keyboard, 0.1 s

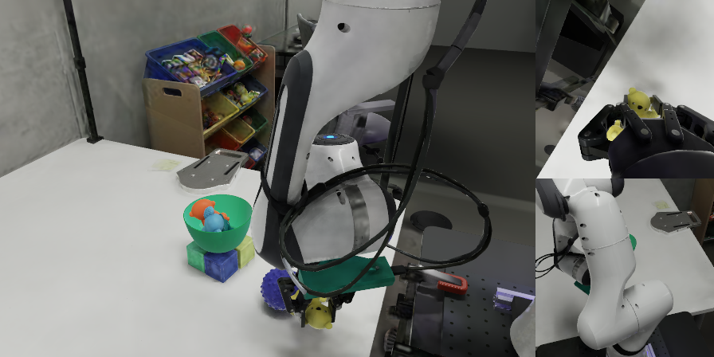R 87 573 517, 1 100 -3, -98 0 -20, 51. Camera 644, 0 49 87, 100 0 0

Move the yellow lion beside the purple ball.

> a13 r9 e4 x40
